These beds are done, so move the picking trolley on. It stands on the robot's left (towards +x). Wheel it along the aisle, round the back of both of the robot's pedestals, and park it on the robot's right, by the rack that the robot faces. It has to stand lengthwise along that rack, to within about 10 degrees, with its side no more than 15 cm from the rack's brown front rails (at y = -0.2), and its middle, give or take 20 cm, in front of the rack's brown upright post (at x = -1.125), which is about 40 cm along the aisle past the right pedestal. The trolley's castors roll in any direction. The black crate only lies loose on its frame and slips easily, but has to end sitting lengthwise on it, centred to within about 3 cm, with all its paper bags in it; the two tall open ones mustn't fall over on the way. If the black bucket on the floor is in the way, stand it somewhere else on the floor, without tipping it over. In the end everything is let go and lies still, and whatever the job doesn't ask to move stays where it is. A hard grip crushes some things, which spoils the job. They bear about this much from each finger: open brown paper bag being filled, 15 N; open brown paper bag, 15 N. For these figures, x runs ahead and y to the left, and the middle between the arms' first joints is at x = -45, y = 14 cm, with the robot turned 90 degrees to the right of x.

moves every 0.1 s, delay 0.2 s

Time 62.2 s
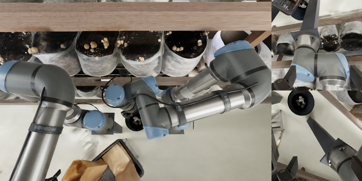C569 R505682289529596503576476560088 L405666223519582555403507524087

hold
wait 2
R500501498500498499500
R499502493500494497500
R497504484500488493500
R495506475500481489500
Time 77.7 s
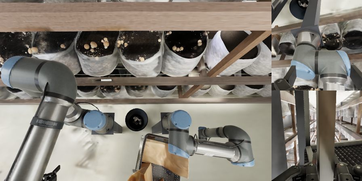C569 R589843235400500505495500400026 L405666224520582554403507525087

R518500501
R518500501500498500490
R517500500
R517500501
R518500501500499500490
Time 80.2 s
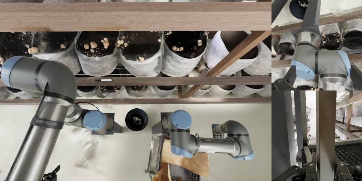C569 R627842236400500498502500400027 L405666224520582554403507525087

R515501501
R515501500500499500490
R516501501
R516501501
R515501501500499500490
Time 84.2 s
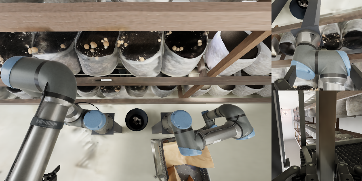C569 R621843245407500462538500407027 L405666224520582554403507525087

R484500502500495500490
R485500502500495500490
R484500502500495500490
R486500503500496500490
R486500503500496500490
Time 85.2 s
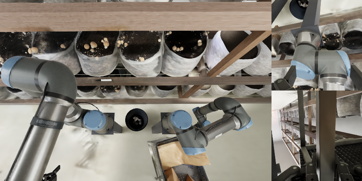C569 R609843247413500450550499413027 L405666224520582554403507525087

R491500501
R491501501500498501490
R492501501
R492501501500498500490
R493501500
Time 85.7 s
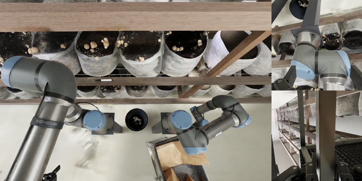C569 R606842247415500448552500415027 L405666224520582554403507525087

R494501500
R495500500500499500490
R494500500
R494501501
R495500500500499501490
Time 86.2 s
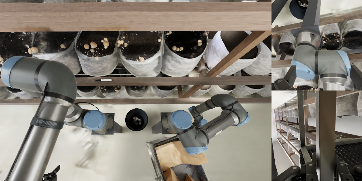C569 R604843248416500446554500416027 L405666224520582554403507525087

R496500500
R496501500
R496501500
R495501500499499500490
R495501500
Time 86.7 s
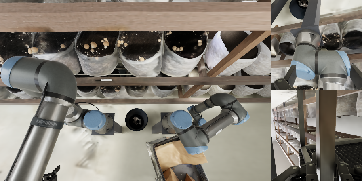C569 R603842248416500445555500416027 L405666224520582554403507525087

R495501500
R495500500
R495500501500499500490
R495501501
R497501501500499500540
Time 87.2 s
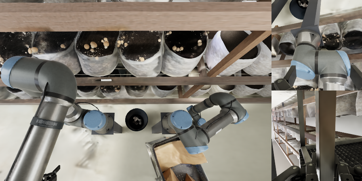C569 R602843248417500444556500417027 L405666224520582554403507525087

R497500500500500500540
R498500500500500500540
R498500499500500501540
R499501500500500500539
R499501500500500500525
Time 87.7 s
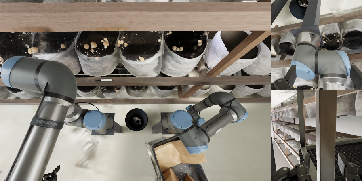C569 R601842248417500444556500417063 L405666224520582554403507525087

R499500500500500500512
hold
hold
hold
hold
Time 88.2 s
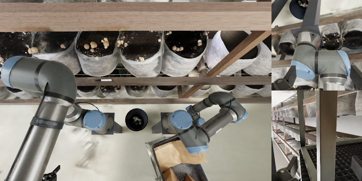C569 R601843248417500444556500417088 L405666224520582554403507525087

R504498502500502500500
R514492507501506499500
R529483513503512498500
R547471517505517496500
R562457514507523495500
R574440505507527493500
R580424490508531491500
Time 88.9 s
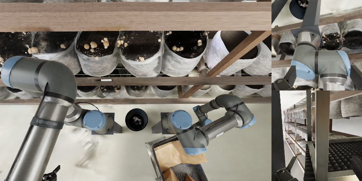C569 R615833253408505461539503408088 L405666224520582554403507525087

R580407473507533490500
R574391454508535489500
R561376437507536488500
R534417454504523491500
R521411448503523491500
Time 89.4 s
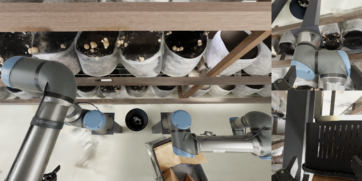C569 R649790240403521514489513401088 L405666224520582554403507525087

R508396439503525490500
R506408445503523491500
R493410449502521491500
R480402449502522491500
R481413454501519491500
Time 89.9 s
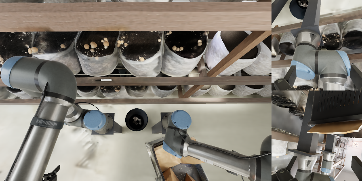C569 R654752219417531545459520411088 L405666224520582554403507525087

R475422464500517492500
R469423468500517492500
R458405463500521491500
R465429476499515493500
R477457487499509496500
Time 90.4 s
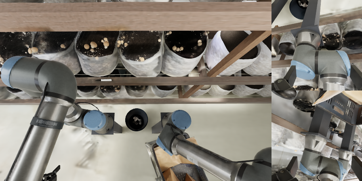C569 R640706197443542571435530430088 L405666224520582554403507525087

R490481495499504498500
R498495499
hold
hold
hold
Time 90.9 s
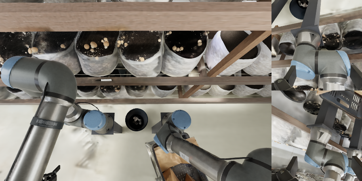C569 R636699195449544574431531434088 L405666224520582554403507525087

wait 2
R490499496500501502500
R465497486501504508500
R428494475502508516500
R392491469504511524500
R364486472506513529500
R346480482509513531500
R398486493507509520500
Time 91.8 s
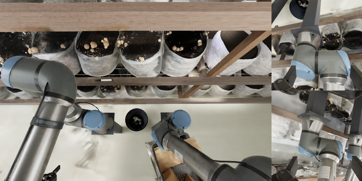C569 R594694183450524583416509446088 L405666224520582554403507525087

R396483502510508519500
R384479511512508520500
R397481510511507517500
R408482518511505513500
R407481525513505511500
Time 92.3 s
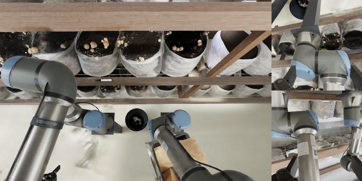C569 R545685184457497590410490457088 L405666224520582554403507525087

R386478535515506513500
R415484531512504509500
R448491521508502505500
R477497510504501502500
R495500503
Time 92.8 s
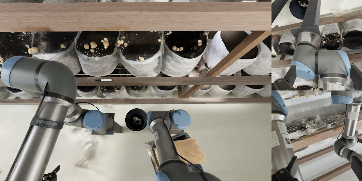C569 R509677195465477591409483461088 L405666224520582554403507525087

hold
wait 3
R500506500500501500500
R499521499500506499500
R499543499500513499500
R498566500499521499500
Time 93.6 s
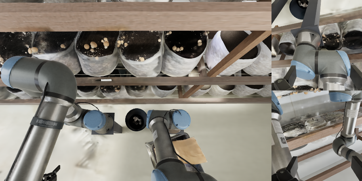C569 R508681196469476592408484465088 L405666224520582554403507525087

R497588502498527499500
R496608505498532498500
R497627508497536498500
R498641513496539498500
R500652519495541498500
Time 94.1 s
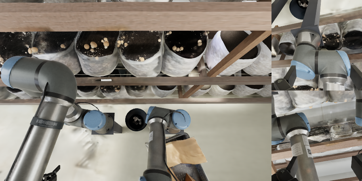C569 R507720197508479597401485505088 L405666224520582554403507525087

R503657525494541498500
R503601517496526499500
R506600519496526499500
R510611523495529499500
R515646534493538499500
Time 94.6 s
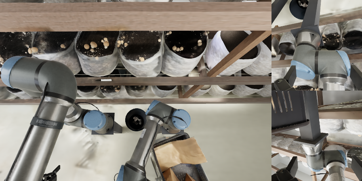C569 R508776205555485582417489554088 L405666224520582554403507525087

R519630534493534500500
R520612531494530500500
R520591526494525501500
R516568520496519501500
R511541513497512500500
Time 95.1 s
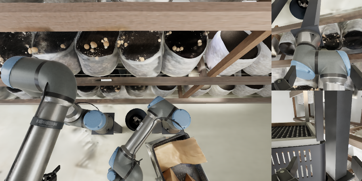C569 R516836221591492541459498591088 L405666224520582554403507525087

R505519506499505500500
R502505502
hold
hold
hold
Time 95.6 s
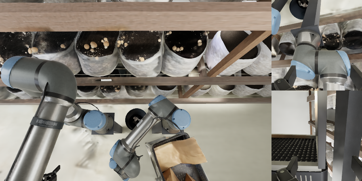C569 R518844223594493534466499594088 L405666224520582554403507525087

hold
R506500501
R524501506
R546500513
R560497520
R557494522
R541493517
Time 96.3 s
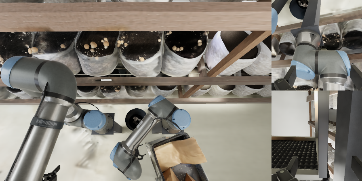C569 R535844229594493535465499594088 L405666224520582554403507525087

R519496508
R505498501
R500500499
hold
hold
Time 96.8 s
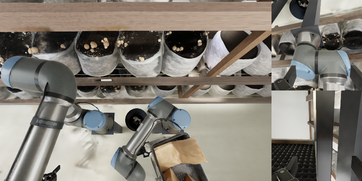C569 R542842232594493535465499594088 L405666224520582554403507525087

R500500500500500500460
R500500500500500500460
R500500500500500500460
R500500500500500500460
R500500500500500500460
R500500500500500500460
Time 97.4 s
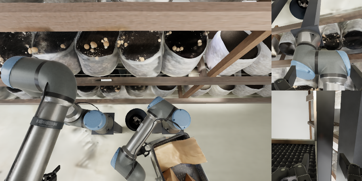C569 R542842232594493535465500594040 L405666224520582554403507525087

R500500500500500500468
R500500501500500500477
R500500501500500500477
R499500500500499500477
R498500499
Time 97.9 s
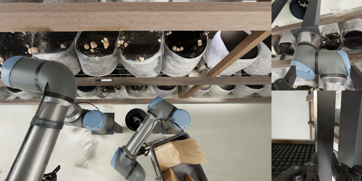C569 R542842232594493535465500594024 L405666224520582554403507525087

R498500498
R498500498
hold
hold
hold
hold
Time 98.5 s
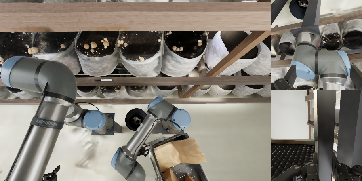C569 R541842231593493536464500593024 L405666224520582554403507525087

R498500497500498500490
R496500495500497500490
R493500491500495499490
R492500490500494499490
R491500488500493500490
R491500488500493500490
R491500488501493500490
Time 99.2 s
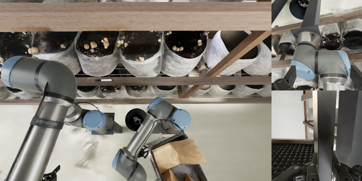C569 R537842227590493543457500590024 L405666224520582554403507525087

R491500488500493500490
R493501488500493500490
R494501487500494500490
R494501486501495500490
R494501487500495500490
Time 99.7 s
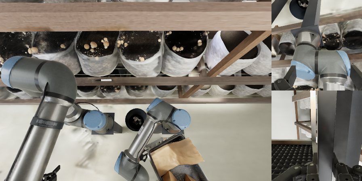C569 R534842221586493551449500586024 L405666224520582554403507525087

R496501486500495500490
R498501486500494500490
R499501485500494500490
R498501486500494500490
R500501485500495500490
